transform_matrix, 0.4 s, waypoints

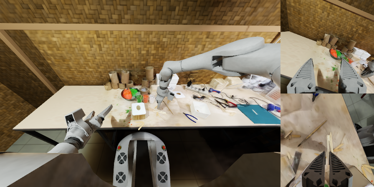R 373 -159 39, 0 0 -100, -91 41 0, 15. L 211 265 221, 92 1 -39, 15 -94 32, 119. Base. Camera -107 22 637, 75 -1 -66, 0 -100 1
right matrix: -0.411 -0.912 -0.004 0.373 -0.912 0.411 -0.003 -0.159 0.004 0.002 -1.000 0.039; gripper: 0.015
left matrix: 0.363 0.150 0.920 0.211 0.351 -0.936 0.015 0.265 0.863 0.317 -0.392 0.221; gripper: 0.119
base: 0.000 0.000 0.000

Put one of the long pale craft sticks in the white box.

right matrix: -0.352 -0.936 -0.006 0.372 -0.936 0.352 -0.005 -0.129 0.007 0.003 -1.000 0.028; gripper: 0.016
left matrix: 0.363 0.151 0.919 0.211 0.351 -0.936 0.015 0.265 0.863 0.317 -0.393 0.221
